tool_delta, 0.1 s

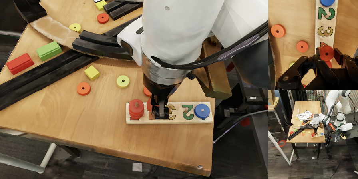R 51 478 208, 0 100 0, 1 0 -100, 35. Camera 544, 0 89 46, 100 0 0

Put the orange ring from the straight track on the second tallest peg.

R498500504500500500485
